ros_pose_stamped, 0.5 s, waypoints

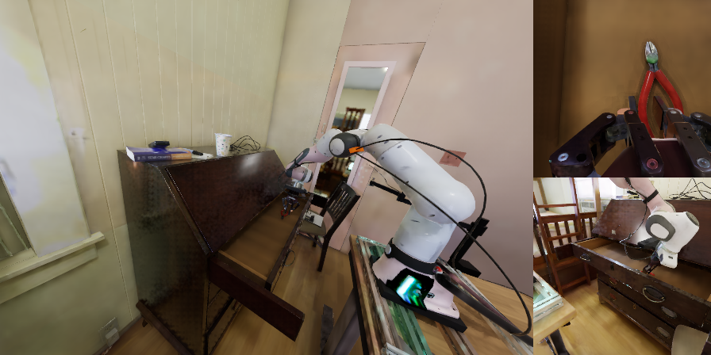R 486 -339 -93, 2 50 -86, 100 -4 -1, 24. Camera 348 584 438, 32 -89 -32, -91 -39 16
pose: {position: {x: 0.4857, y: -0.3389, z: -0.0929}, orientation: {x: -0.698, y: -0.667, z: -0.187, w: 0.183}}
gripper: {position: 0.0242}

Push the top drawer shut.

pose: {position: {x: 0.4775, y: -0.3784, z: -0.0159}, orientation: {x: -0.704, y: -0.679, z: -0.167, w: 0.126}}
gripper: {position: 0.0062}
